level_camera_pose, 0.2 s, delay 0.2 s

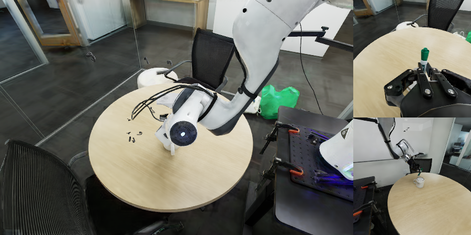R -16 530 560, -8 58 81, 100 7 5, 17. Camera 741, -1 70 72, 100 1 0
R496632390492558581600507505017

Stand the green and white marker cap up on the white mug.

R491634389489530595599502511000
